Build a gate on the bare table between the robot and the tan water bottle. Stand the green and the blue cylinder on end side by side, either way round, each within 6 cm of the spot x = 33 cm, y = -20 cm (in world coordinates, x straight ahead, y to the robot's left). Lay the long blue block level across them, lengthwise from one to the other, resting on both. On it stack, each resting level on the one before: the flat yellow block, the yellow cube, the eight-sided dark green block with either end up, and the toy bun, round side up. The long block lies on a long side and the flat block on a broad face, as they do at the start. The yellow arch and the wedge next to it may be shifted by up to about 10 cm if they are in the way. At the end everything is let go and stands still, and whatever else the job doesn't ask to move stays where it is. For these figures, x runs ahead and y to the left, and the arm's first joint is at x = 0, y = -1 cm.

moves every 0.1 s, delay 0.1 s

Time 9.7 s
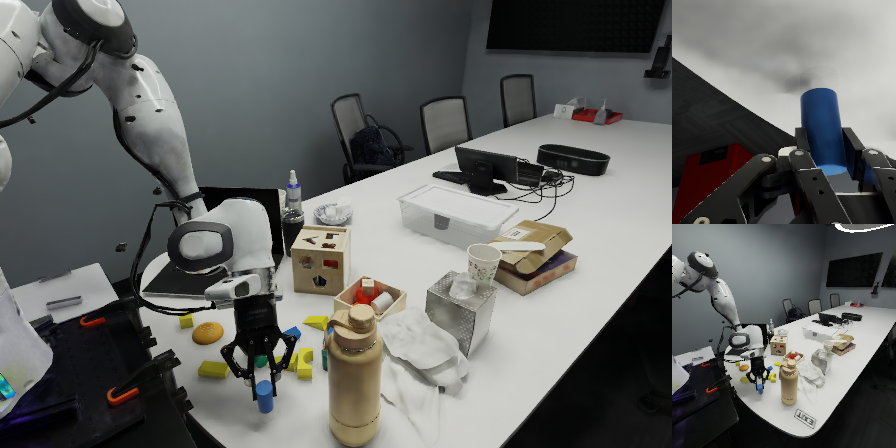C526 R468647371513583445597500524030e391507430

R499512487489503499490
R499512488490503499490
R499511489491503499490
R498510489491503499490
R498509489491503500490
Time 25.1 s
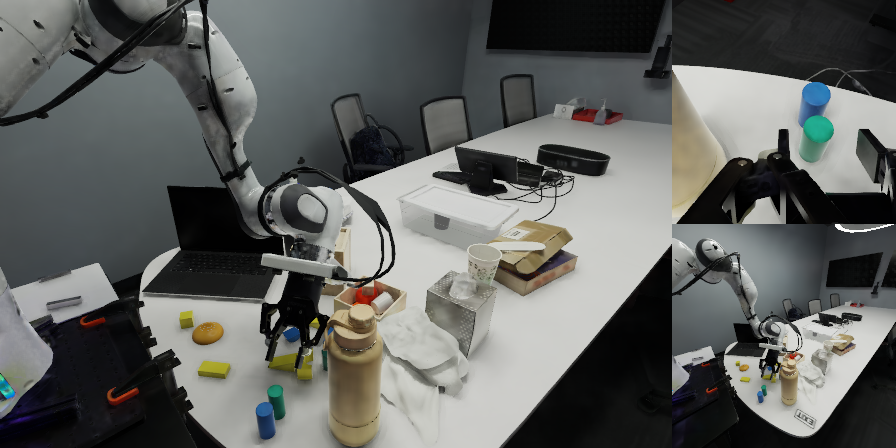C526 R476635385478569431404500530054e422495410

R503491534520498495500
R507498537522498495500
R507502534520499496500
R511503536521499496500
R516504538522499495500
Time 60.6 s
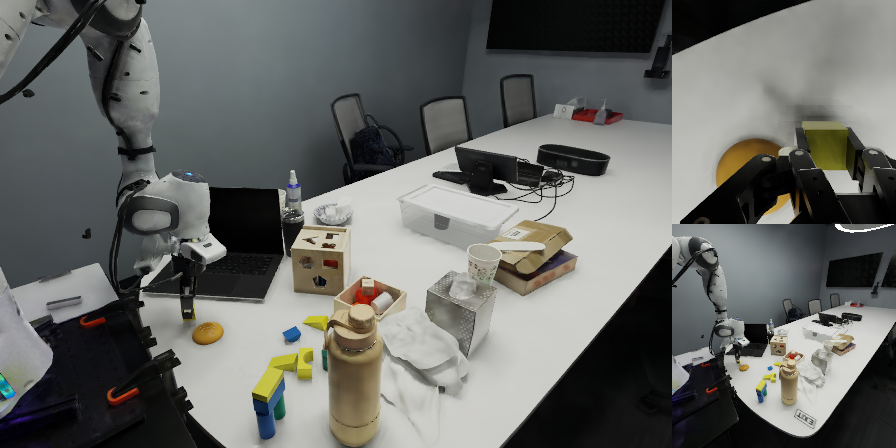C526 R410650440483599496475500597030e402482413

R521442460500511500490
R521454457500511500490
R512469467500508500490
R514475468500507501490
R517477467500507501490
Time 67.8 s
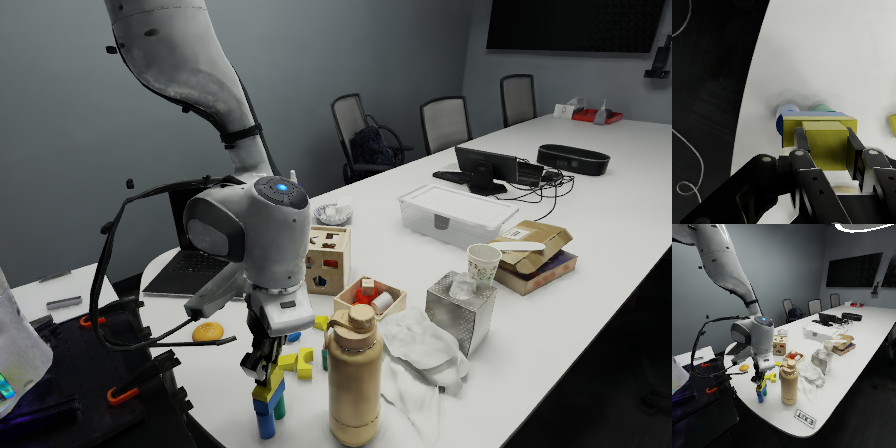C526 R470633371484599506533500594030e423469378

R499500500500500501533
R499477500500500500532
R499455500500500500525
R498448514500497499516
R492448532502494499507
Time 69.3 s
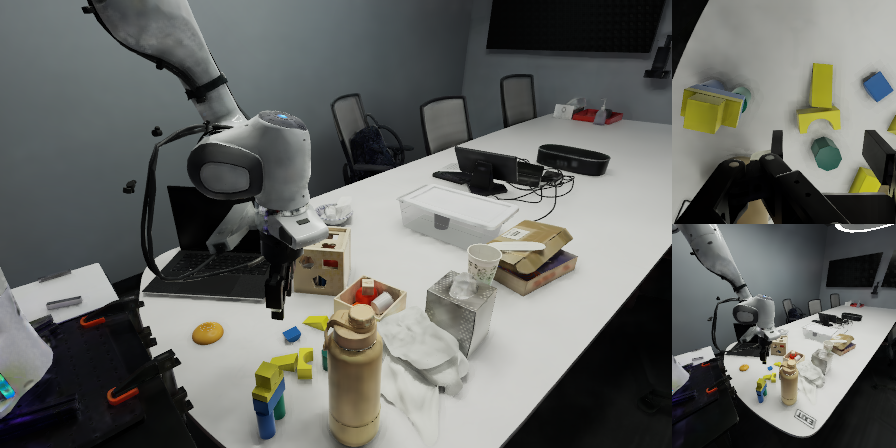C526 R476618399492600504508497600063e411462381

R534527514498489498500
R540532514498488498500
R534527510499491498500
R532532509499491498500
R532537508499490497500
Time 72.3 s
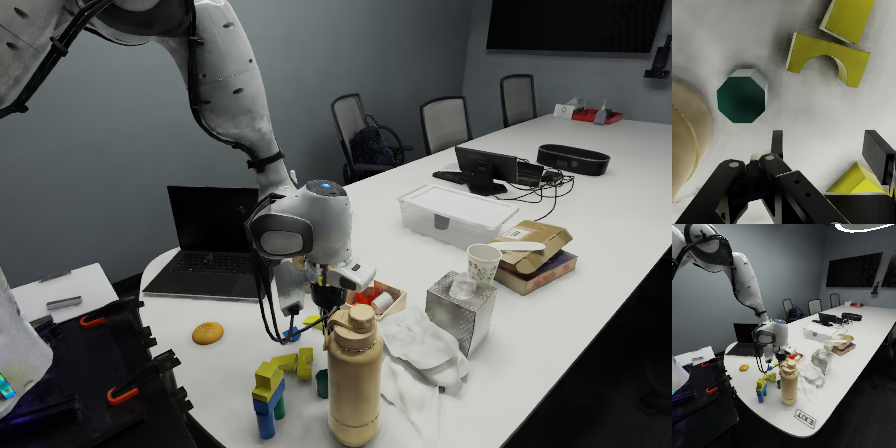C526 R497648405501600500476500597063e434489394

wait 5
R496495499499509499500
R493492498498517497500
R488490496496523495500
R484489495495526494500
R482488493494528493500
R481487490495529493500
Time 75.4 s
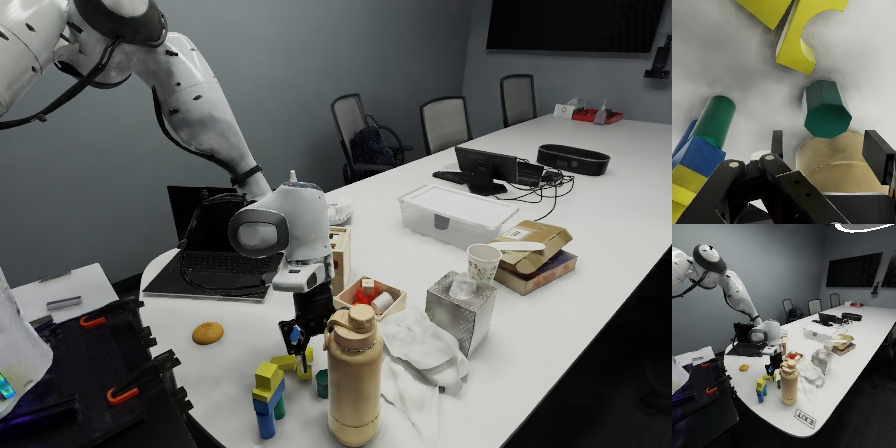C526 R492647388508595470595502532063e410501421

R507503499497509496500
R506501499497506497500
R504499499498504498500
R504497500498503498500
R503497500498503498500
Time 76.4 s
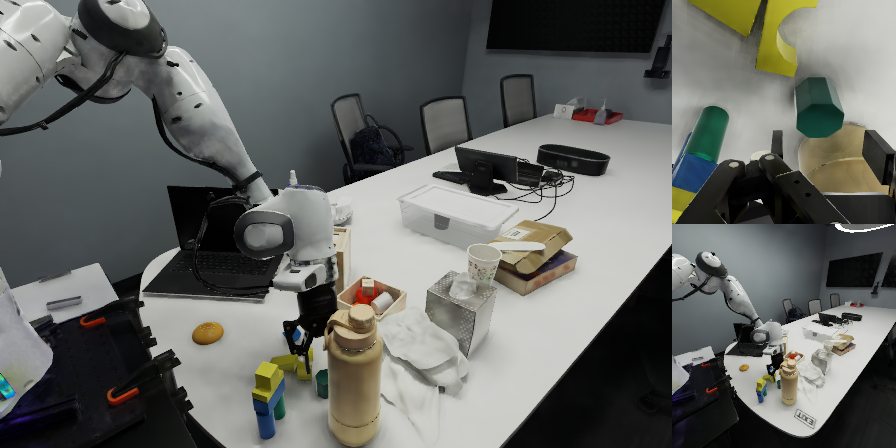C526 R494648388509594467597499524062e408506425

hold
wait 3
R500508501
R500515501
R500520501
R500522501
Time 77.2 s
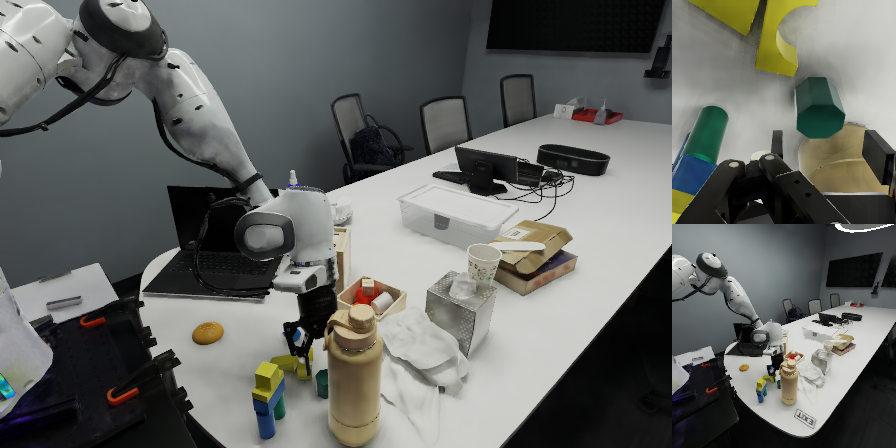C526 R494650388508594466597500524062e408508425

R502521500
R503518501
R503516501
R503515502
R503514502
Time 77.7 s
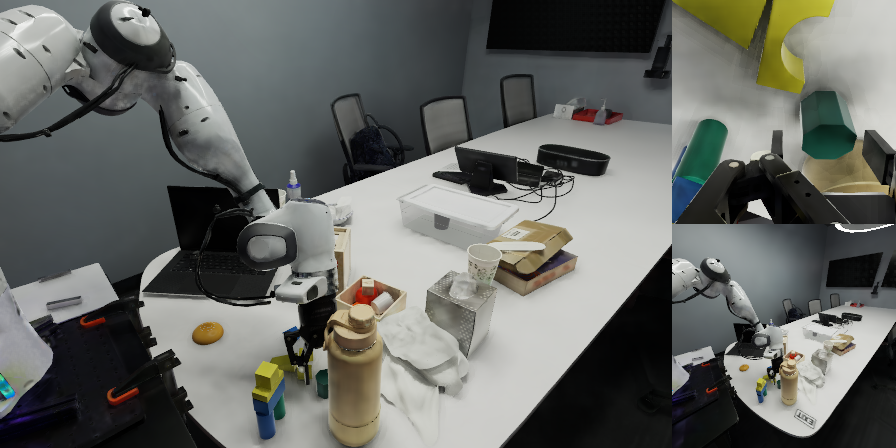C526 R494655387507593465597502524062e410512425

R503513502
R503510502502501498500
R503507502502501498500
R503505502502501498500
R503505502502500498500
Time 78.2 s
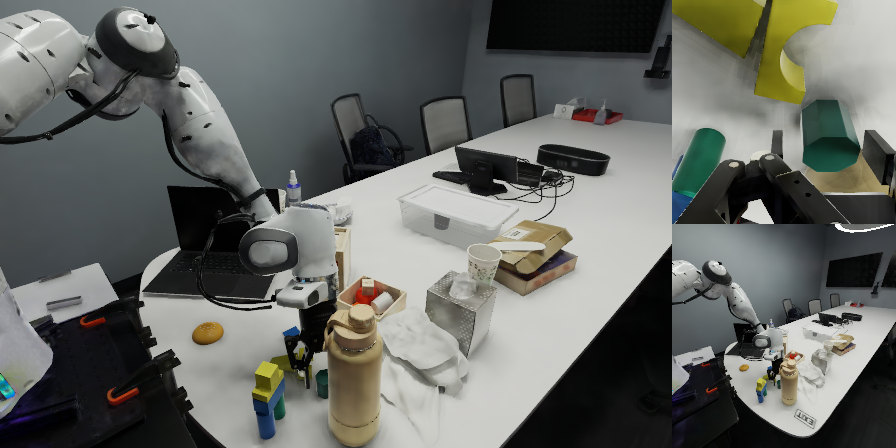C526 R494657387507594465597502524062e411514425

R502505502
R502504501
R502502500
hold
hold
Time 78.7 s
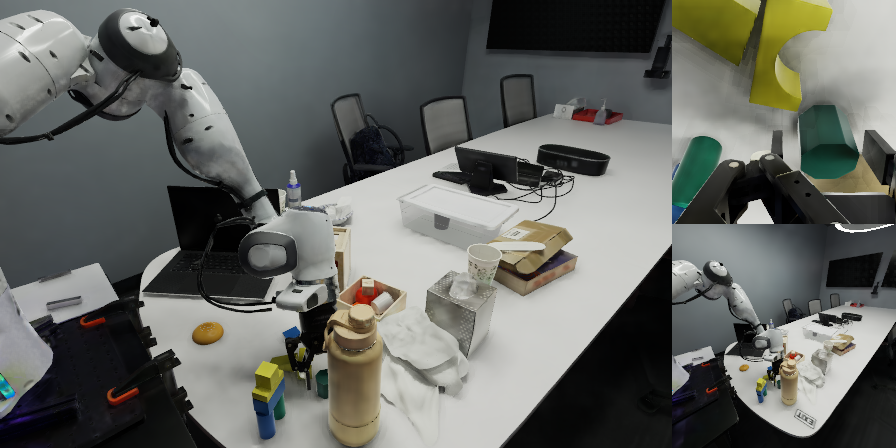C526 R494658388508594467597500523062e412514425

hold
hold
hold
hold
R499499500500500500460
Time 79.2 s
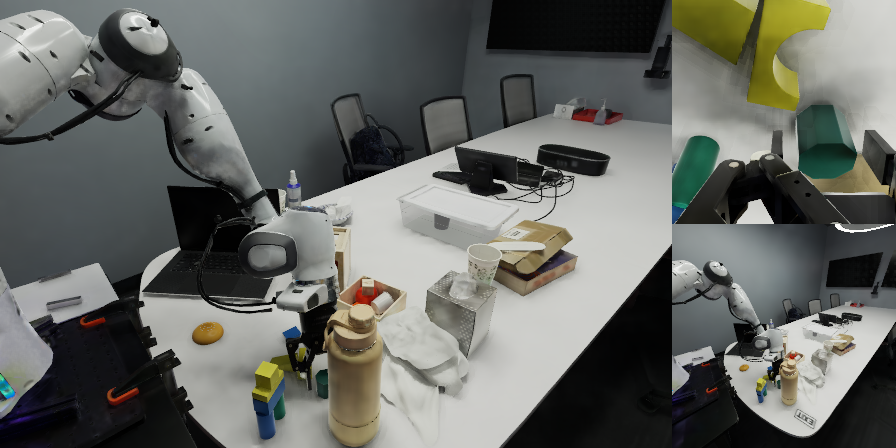C526 R494658388508594467597500524062e412514425

R499499500500500500460
R499499500500500500460
R499499500500500500460
R499499500500500500460
R499499500500500500461
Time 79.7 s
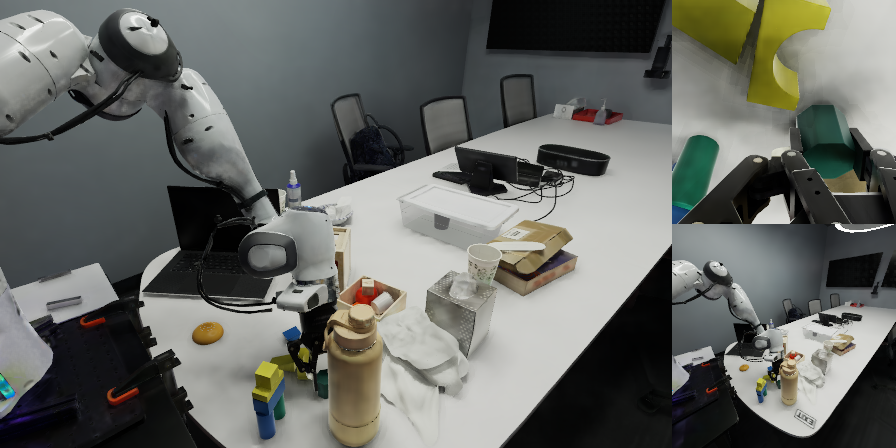C526 R495658388508594467597500524039e412514425

R499500500500500500461
R499499500500500500461
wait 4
R499477500
R499455500
R490433504
R478421509
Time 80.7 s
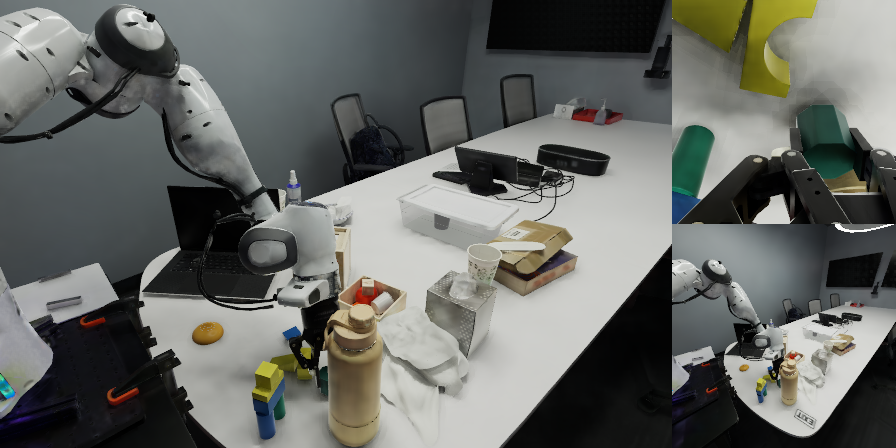C526 R497651388512593466597497525039e408509425

R457421514501501504490
R458443511501501505490
R449449510500502505490
R443451499500503504490
R437447491499504503490
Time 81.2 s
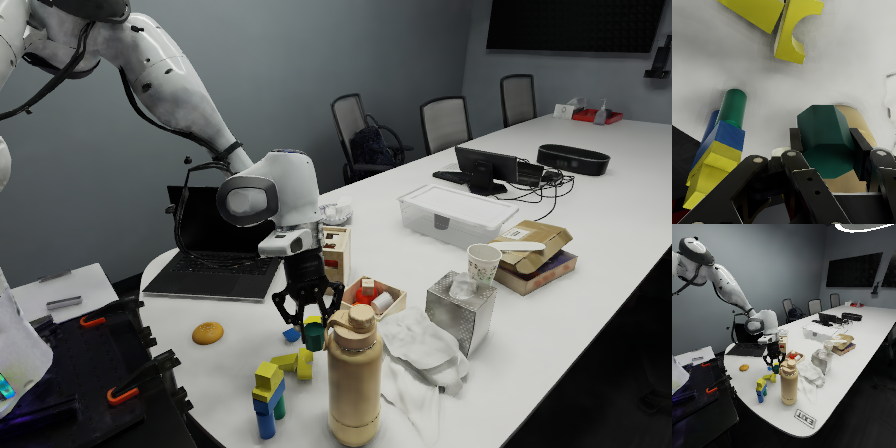C526 R487629393511594467596498527039e392492423

R442455478500504503490
R450466468501503503490
R461477463501503503490
R476484468501502502490
R488493474
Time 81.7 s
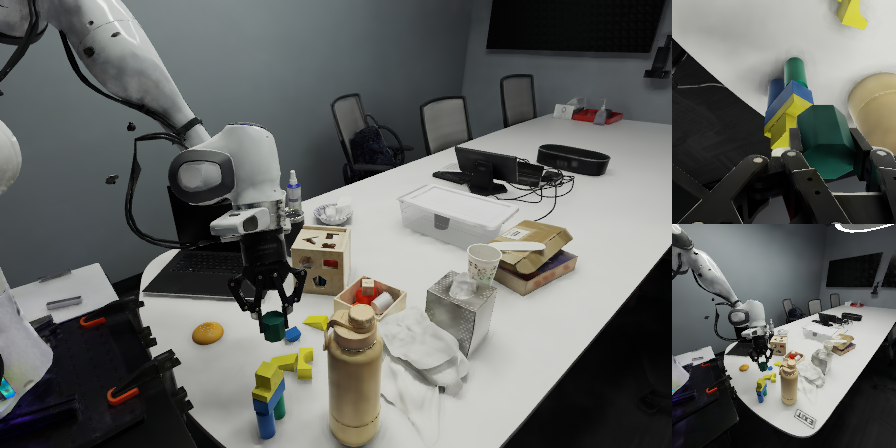C526 R471618381509593465597500524039e381481418

R496499480
R501503484
R503505487
R504505491
R504504494
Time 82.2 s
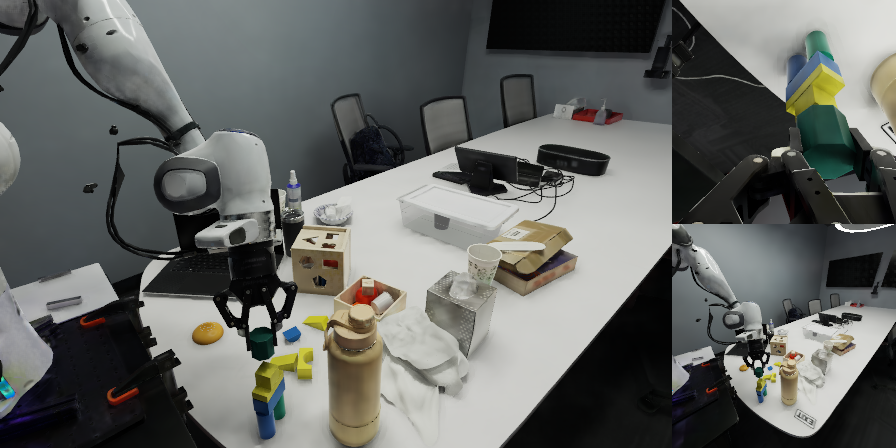C526 R469620373508593464597501525039e384479416

R504503497503501499490
R504502498503501499490
R504502498503501499490
R503502497
R503501499
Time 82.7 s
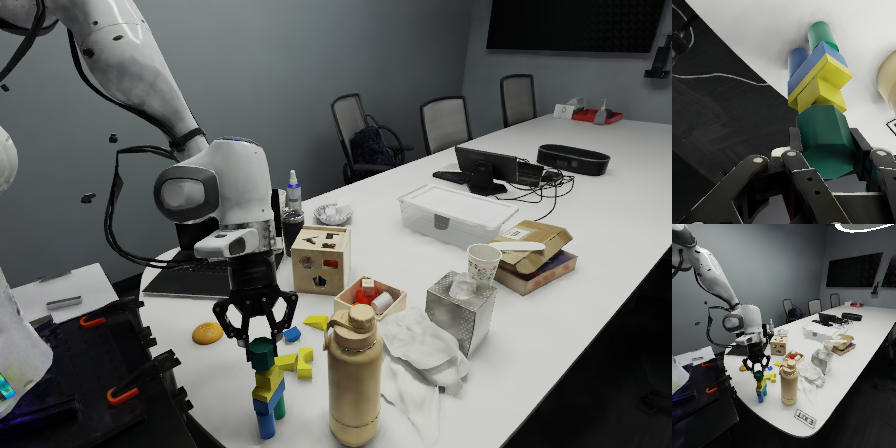C526 R469622370508593464597501525039e388479416

R503499501
R503498504
R503497505
R503497505
R503497505
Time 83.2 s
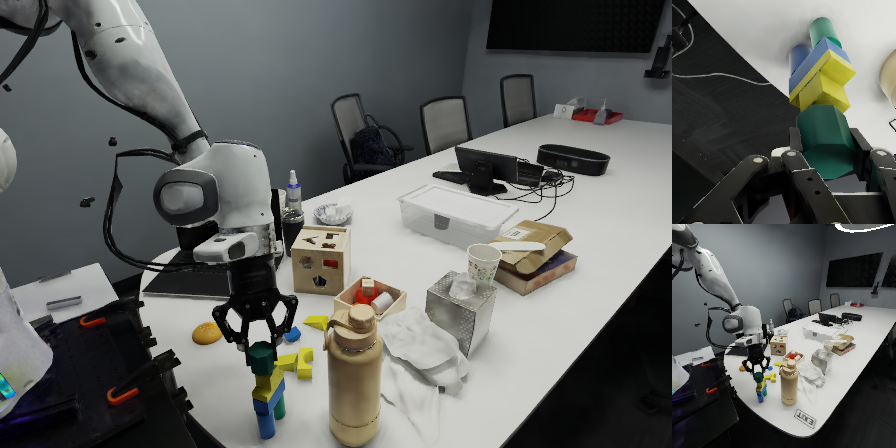C526 R469622369508593465597501524039e389479415

R502498504
R501498503
hold
hold
hold
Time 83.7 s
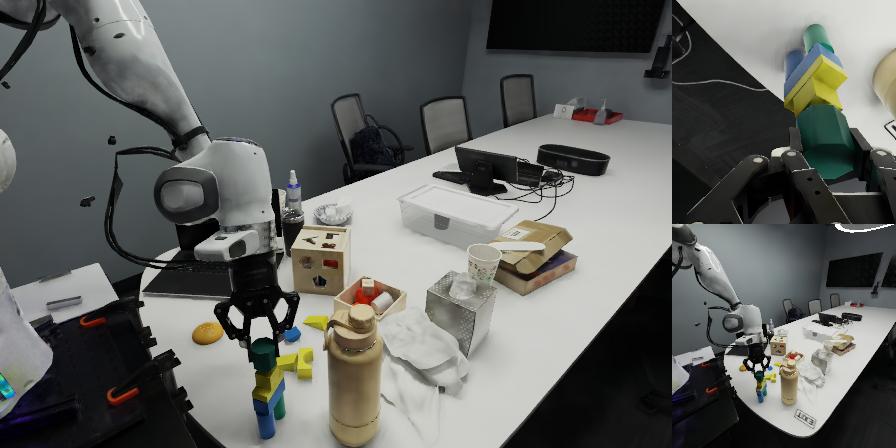C526 R470622371509594467597499524039e390477414

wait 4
R501503499
R501506499
R501509499
R501511499
R502509499
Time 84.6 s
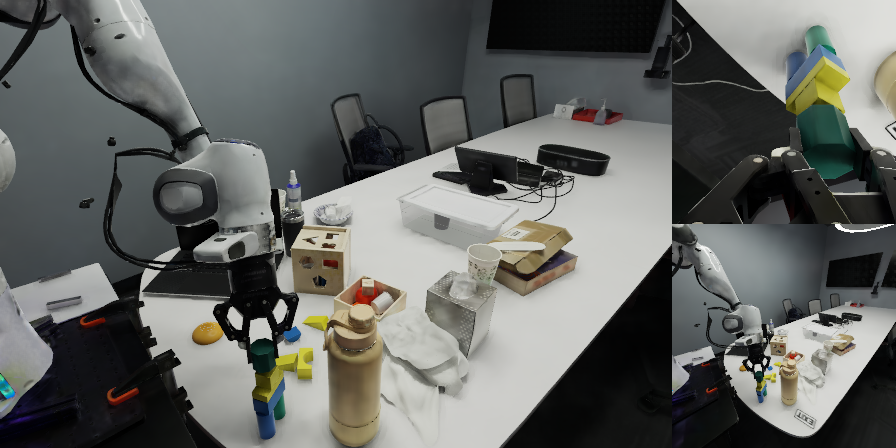C526 R469623370508594467597500524039e391477414

R503506500
R504504500
R504504501
R504504501
R504504501
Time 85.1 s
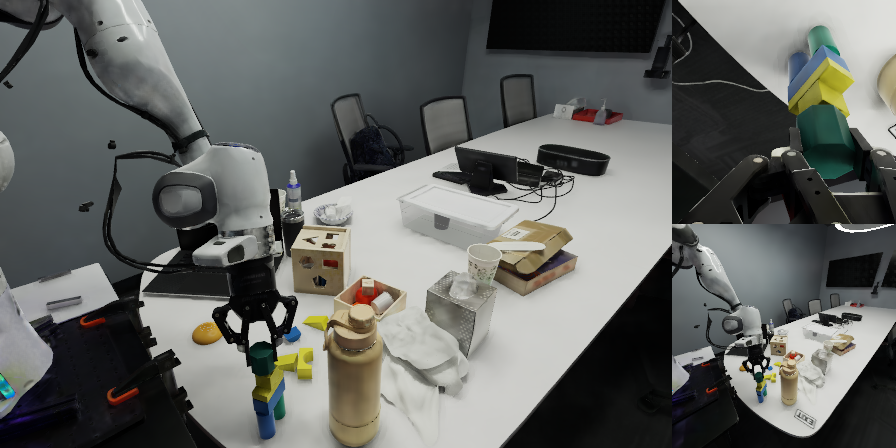C526 R469624370508594467597500524039e392478414

R504503501
R504502500
R503502499
R501502499
hold
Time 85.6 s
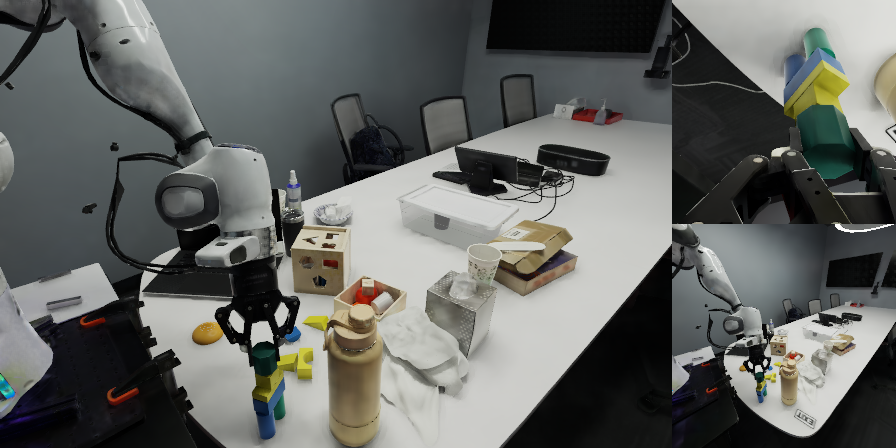C526 R470624371509594467597499524039e392479414

hold
hold
hold
hold
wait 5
R499499501500500501540
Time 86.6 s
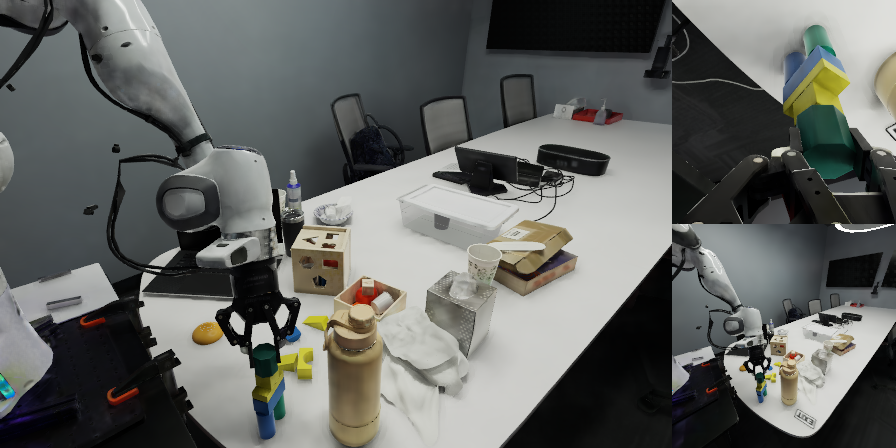C526 R470625370509594466597499524039e392479415

R499499501500500501540
R499477501500500501540
R500454500500500500540
R489455512502503500532
R474467524504508500524
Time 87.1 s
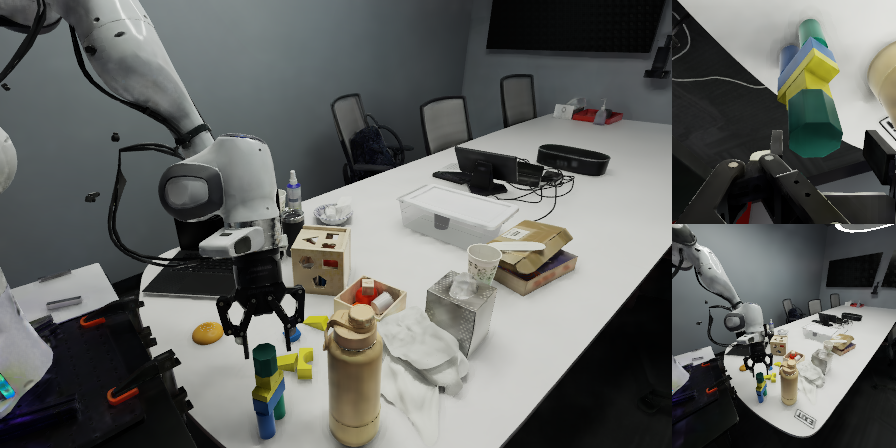C526 R473616371509594467597499524072e386477414

R462483533505511500515
R468492524502509500507
R469497523502510499500
R470500524503511499500
R468501529504513499500
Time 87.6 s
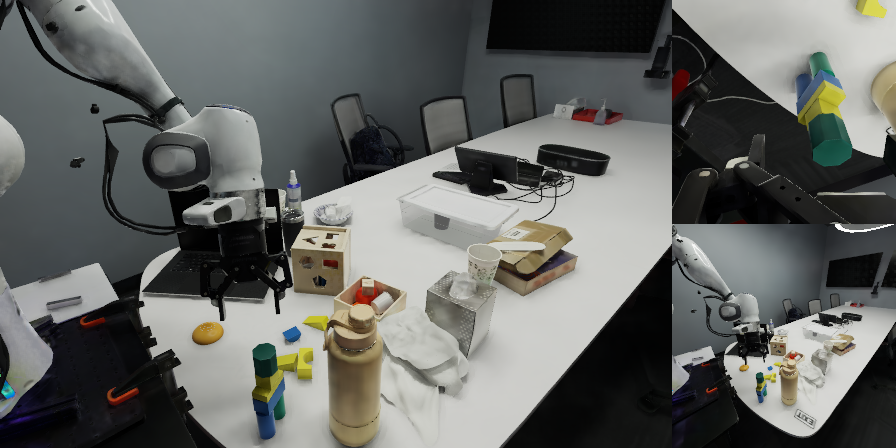C526 R462612383505595471599499514087e371473412

R474501525504511499500
R473503527505512498500
R472505528505513498500
R469506532506514499500
R474506526505511499500
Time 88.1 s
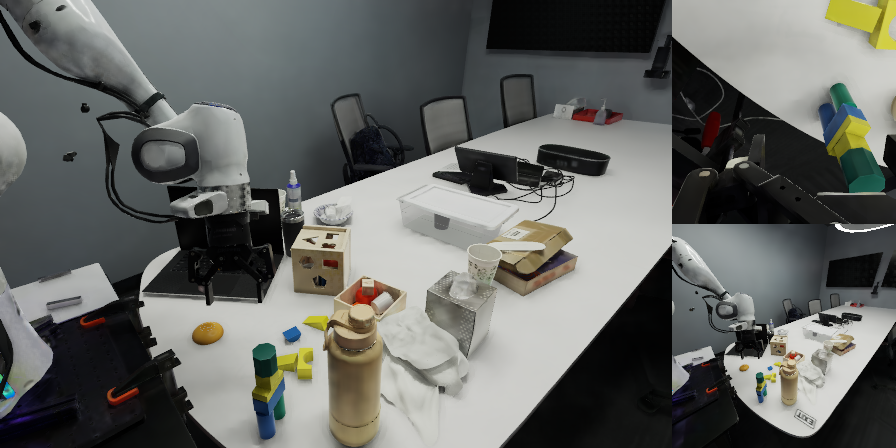C526 R452614395503597476600497500087e364473410

R473508527505511499500
R471511528505513499500e487498495
R469514532505514499500e487500496
R475511526504512499500
R476513527503512498500
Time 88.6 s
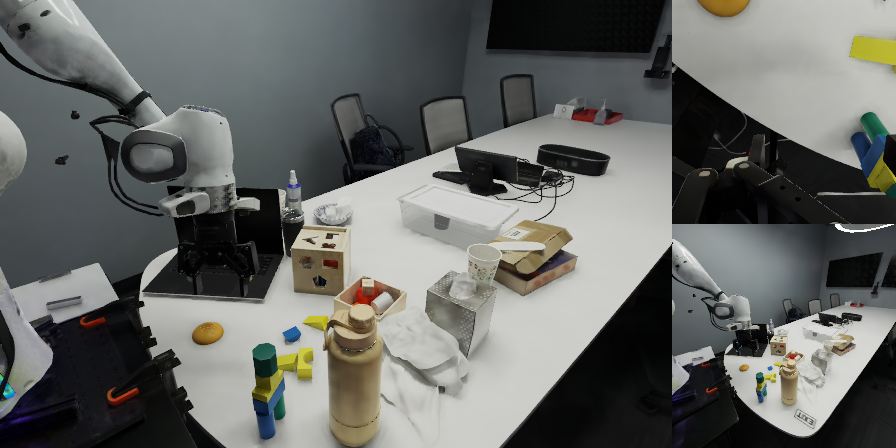C526 R442618406500598481599498488087e359473409

R477515529504513498500
R476518533505514498500
R482515526503511498500
R485518524503511497500
R487522524503513496500
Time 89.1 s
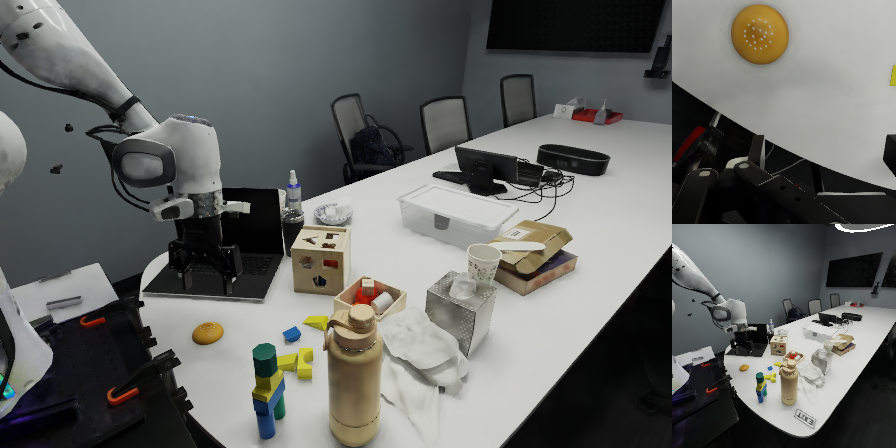C526 R432624417497599487597500475087e356475410

R487527526504514495500
R493523518502511495500
R496528515501511495500
R498534514501513495500
R498538514502514495500
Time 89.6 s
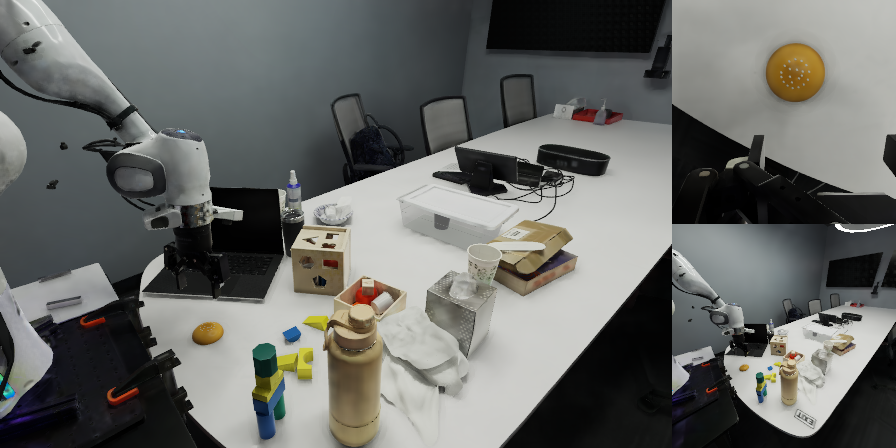C526 R423633426495600495593503463087e355479414

R501534510501512495500
R505533505500510495500
R508530501500509495500
R509528499499508495500
R510525497499507495500
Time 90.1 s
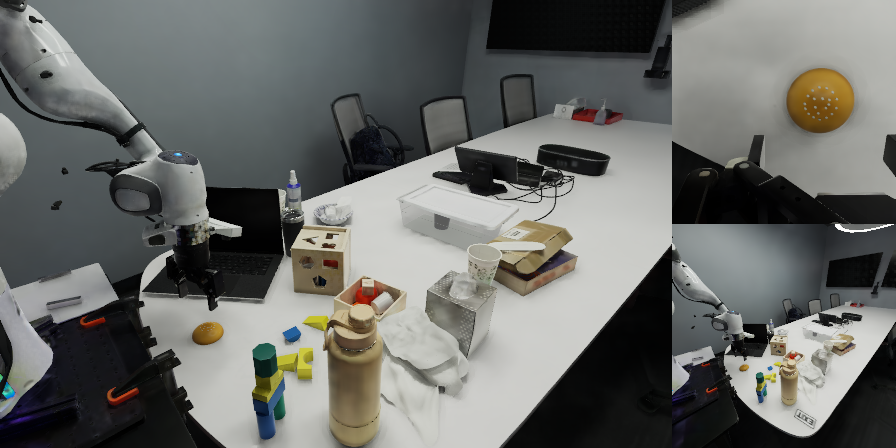C526 R420644431495600499587504451087e355487420

R510522496499505495500
R510518495499504495500
R510516494499503495500e507514510
R509514494499503496500e508512509
R509513494499503496500
